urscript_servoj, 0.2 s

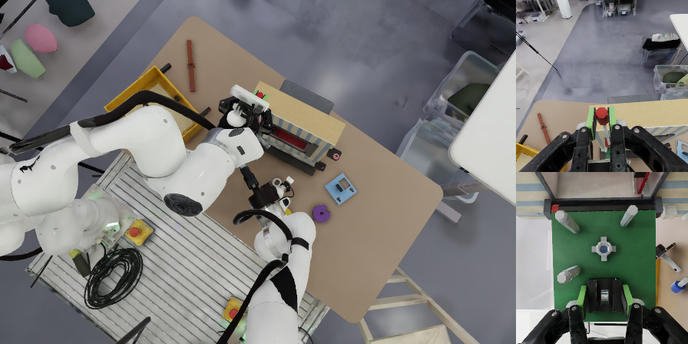R joints 59 4 -25 -139 143 119 -67, 470 47 189, 40 92 1, 2 0 -100, 45. L joints -33 -4 -9 -97 56 125 -72, 591 59 484, 86 13 -50, 16 -99 1, 16. Camera 361 -111 1267, 11 8 -99, 59 -81 0
servoj([1.0231, 0.0732, -0.4339, -2.4328, 2.4898, 2.0698, -1.1714]) # right
rq_move(114) # right
servoj([-0.5775, -0.0741, -0.1579, -1.6998, 0.9767, 2.1819, -1.2513]) # left
rq_move(204) # left

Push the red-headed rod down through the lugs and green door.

rq_move(239) # right
servoj([-0.5764, -0.0784, -0.1588, -1.7113, 0.9895, 2.1867, -1.2612]) # left
rq_move(255) # left
